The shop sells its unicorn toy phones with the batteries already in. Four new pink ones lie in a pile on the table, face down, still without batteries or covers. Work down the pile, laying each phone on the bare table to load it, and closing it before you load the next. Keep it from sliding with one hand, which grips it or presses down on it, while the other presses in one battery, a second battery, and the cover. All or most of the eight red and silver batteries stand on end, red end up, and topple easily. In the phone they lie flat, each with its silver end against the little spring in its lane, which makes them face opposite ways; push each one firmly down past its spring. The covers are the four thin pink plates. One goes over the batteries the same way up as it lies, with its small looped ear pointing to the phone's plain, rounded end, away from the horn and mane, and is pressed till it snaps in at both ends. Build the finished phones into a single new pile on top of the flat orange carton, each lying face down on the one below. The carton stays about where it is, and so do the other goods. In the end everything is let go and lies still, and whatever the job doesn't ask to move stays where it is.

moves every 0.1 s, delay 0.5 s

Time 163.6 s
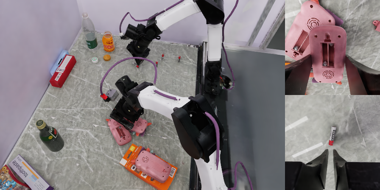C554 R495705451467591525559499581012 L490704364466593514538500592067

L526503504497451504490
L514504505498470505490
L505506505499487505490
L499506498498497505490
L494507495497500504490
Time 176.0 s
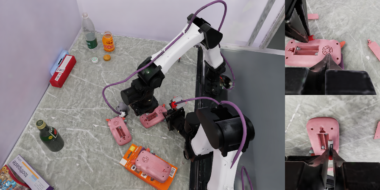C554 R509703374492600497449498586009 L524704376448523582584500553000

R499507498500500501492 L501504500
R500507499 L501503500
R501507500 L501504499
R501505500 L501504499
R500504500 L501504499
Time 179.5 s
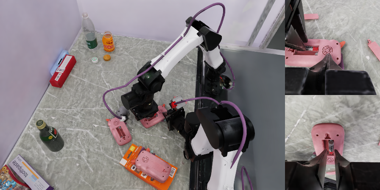C554 R509705371492600496447499585017 L524704376448523582585500553000

L501504499
L501504500
L501503500
L501503500
L501504499
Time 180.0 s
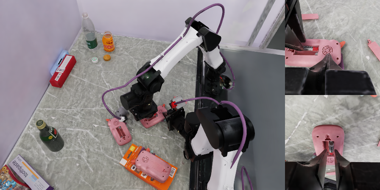C554 R508705371492600496447499585017 L524704376448523582585500553000

L501504499
R499501500500500501484 L501504499
R498501500499500501484 L501503500
R498503500499500502491 L501503500
R498505500 L501503500
R498509500 L501504500
R499513501 L501503500
R502515503 L501504499
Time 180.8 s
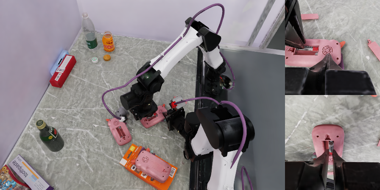C554 R508705371492600496446499584005 L524704376448523582585500553000

R504516504 L501504499
R505515504 L501504499
R506516505 L501503500
R506513506501500499500 L501503500
R506511506 L501503500
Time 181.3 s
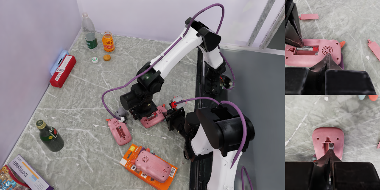C554 R507706370490599495446499584000 L524704376448523582585500553000

R506511505 L501504500
R506511506 L501504500
R506511506 L501504499
R506511506 L502504499
R506511505 L501504499
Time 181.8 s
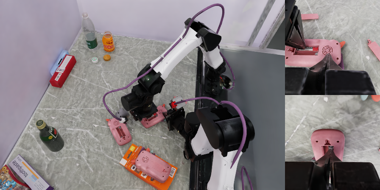C554 R507708370490599494446499584000 L524704376448523582585500553000

R506511505502500497500 L501503500
R506511506502501497500 L501503500
R506511506502501497500 L501503500
R506511505502500497500 L501504499
R506511505502500497500 L501504499
R506511506502501497500 L501504499
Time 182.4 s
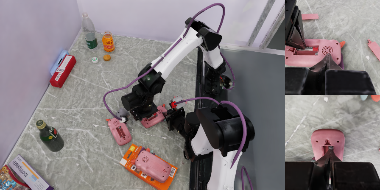C554 R507708370489599494446499584000 L524704376448523582585500553000

R506511506502500497500 L501503500
R506511505502500497500 L501503500
R509507508503500496500 L501503500
R512503510504501495500 L501503500
R512493510504500494500 L501504500
R512483510504500495500 L501504500
R505476508501501498500 L501504499
R494470504498501504500 L501504499
R487468514492504514500 L501504499
R486465526488508522500 L501503500
R495464548486510527500 L501503500
R498464560486512529500 L501504500
R500470566487511529500 L501504499
R501474567488510528500 L501504499
R504480566489508527500 L501504499
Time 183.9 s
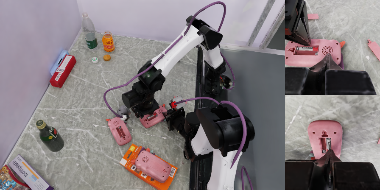C554 R510705375491599495447499585000 L524704376448523582585500553000

R506482565490506526500 L501503500
R506485563492503526500 L501503500
R505486561493501526500 L501503500
R504487560495499527500 L501504499
R503488560496498527500 L501504499
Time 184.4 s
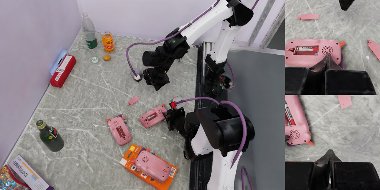C554 R516696403463592487463498593000 L524704376448523582585500553000

R503487564498500528500 L501504500
R503487567500502528500 L501503500
R502492558502503524500 L501503500
R501495547503503521500 L501504499
R499500531503501516500 L501504500
